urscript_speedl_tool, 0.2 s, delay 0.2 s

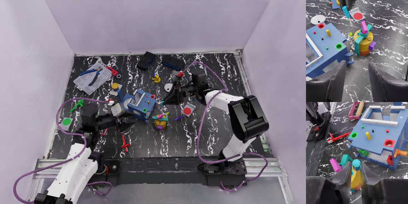R 47 800 466, -98 15 -11, -5 35 93, 13. L -105 777 364, 90 20 39, 40 1 -92, 35. Camera 962, -1 87 50, 100 1 0

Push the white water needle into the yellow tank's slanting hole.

speedl(in_tool([-0.012, -0.001, 0.003, 0.00, -0.01, -0.01]), a=5) # right
rq_move(255) # right
speedl(in_tool([0.000, 0.000, 0.000, 0.00, 0.00, 0.00]), a=5) # left
rq_move(152) # left
